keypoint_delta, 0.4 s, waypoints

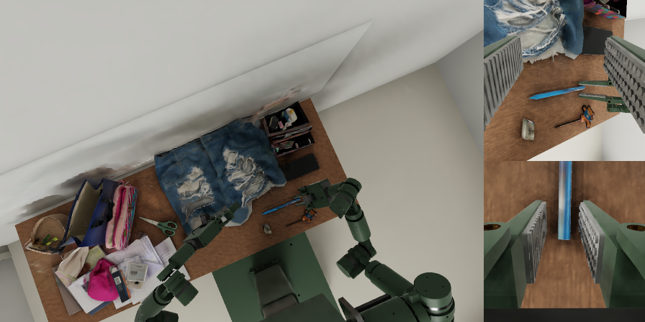R 236 1439 -21, -37 92 -15, -39 -1 92, 23. L -36 1253 -44, 52 69 51, 66 -70 28, 55. Camera 1458, 0 100 10, 100 0 0

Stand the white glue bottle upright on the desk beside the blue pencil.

R499479500504501496500501504 L501499500502499502496505498
